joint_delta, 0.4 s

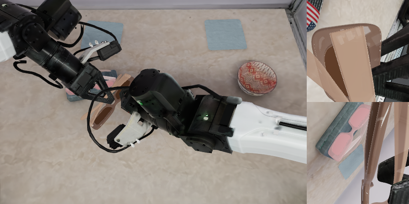R joints 63 103 77 -12 16 -98, 274 36 193, 59 55 -59, 17 63 76, 21. L joints -33 110 98 -68 46 7, 267 83 201, -30 -67 -68, -58 -44 69, 21. Camera 1 -11 701, 45 -2 -89, -2 -100 1

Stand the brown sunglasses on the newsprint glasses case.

R497507508510496497499 L500500500500500500496
